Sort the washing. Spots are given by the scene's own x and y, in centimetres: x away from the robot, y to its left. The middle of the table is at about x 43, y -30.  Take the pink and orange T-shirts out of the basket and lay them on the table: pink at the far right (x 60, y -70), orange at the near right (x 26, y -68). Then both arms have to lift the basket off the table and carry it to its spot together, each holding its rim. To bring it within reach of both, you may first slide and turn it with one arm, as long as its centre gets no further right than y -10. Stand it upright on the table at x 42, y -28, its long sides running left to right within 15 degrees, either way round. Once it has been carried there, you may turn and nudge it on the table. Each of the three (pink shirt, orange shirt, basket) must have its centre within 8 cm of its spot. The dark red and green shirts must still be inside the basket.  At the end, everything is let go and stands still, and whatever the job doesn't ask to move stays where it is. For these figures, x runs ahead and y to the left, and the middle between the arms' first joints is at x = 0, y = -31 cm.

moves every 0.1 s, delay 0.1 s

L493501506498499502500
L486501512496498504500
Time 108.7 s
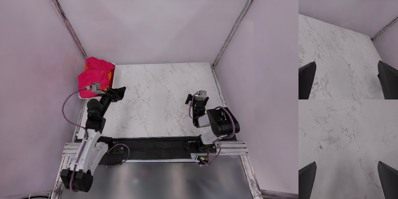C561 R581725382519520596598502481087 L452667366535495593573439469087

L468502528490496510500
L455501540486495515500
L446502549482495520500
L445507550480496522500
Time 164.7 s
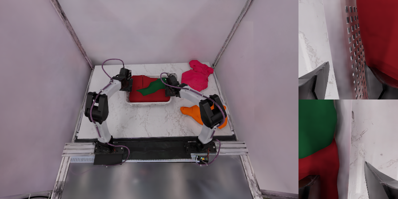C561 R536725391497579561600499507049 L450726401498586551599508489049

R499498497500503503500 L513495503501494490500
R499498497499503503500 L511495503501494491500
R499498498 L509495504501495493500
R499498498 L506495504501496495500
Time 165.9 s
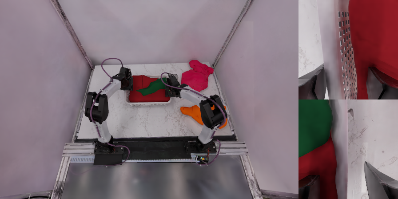C561 R536725390497580560600502503049 L453725402503585552600499495049

R499498502
R499498502
R499498502
R499498503
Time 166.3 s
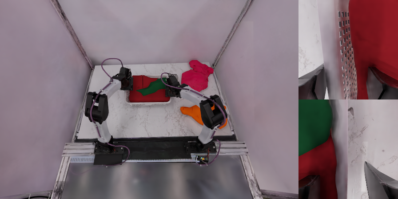C561 R536725390497580560600502503049 L453725402503585552600499495049

R499498503
R499498503
R499498503
R498498503
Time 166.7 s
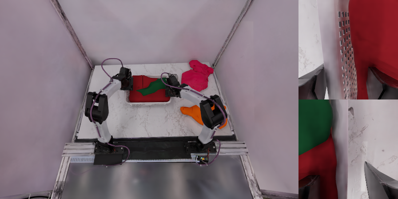C561 R536725390497580560600501503049 L453725402503585552600499495049

R499499502
R499499502
hold
hold
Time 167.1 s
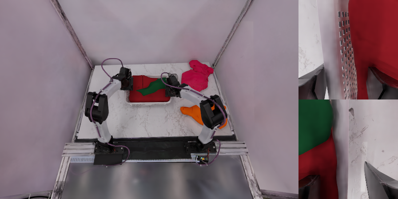C561 R536725390497580560600501504049 L453725402503585552600500494049

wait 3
R499492500 L499493498
R499485498 L500486496
R499465493 L500466491
R501448488 L500446487
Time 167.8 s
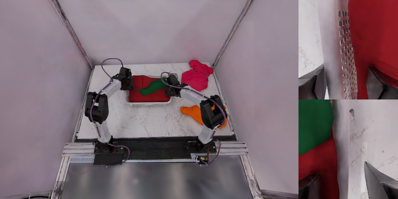C561 R535720391496579561600502504049 L453724400503587550600500494049

R503435478500500499516 L500426482502500500516
R503434469498500499516 L499415475503499499516
R504446461496500497528 L497421468502499499527
R506459458493501496517 L495433464499498500517
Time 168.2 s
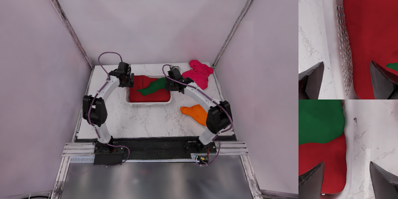C561 R534698388492575566600506506069 L455704398505584554600499491069

R509478464492502495518 L493454468497497501517
R510489470492503494507 L493469473496497501507
R510500479493503494505 L492482480497496501505
R508504485495503495500 L492486486499496501500
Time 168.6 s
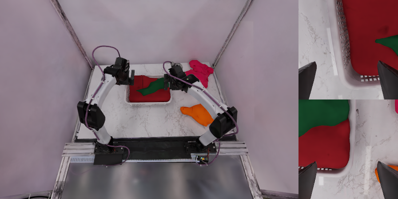C561 R535690381493577563600505506086 L455695392505586551600500490086

R506505489496502496500 L494486491501496500500
R505504492497502496500 L495484494502496500500
R505503493498502497500 L495484495503496500500
R504503494499502497500 L495483496503496500500
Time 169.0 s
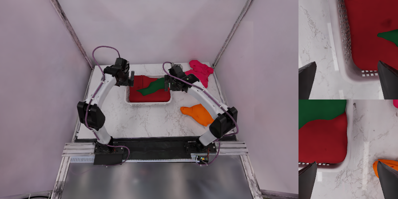C561 R535690380494579561600504505086 L454695390504587549600500491086

R503503495499502497500 L496484497503497500500
R503502496 L497488499503498499500
R503502497 L498496499
R502501499 L499503499
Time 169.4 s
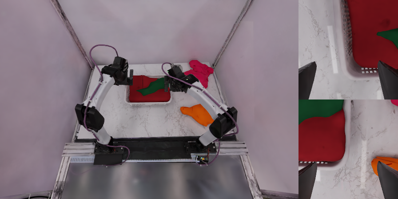C561 R536691378497579561600501503086 L453690389504585553600500494086

L500506500
L500506500
L500506500
L500506500
L501506500
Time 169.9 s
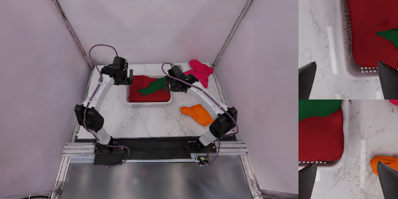C561 R536691378498579561600501503086 L453690389504585553600500494086

L501504501
L501502502
L501501502
L501501502
L501501502
L501501502
L501501501
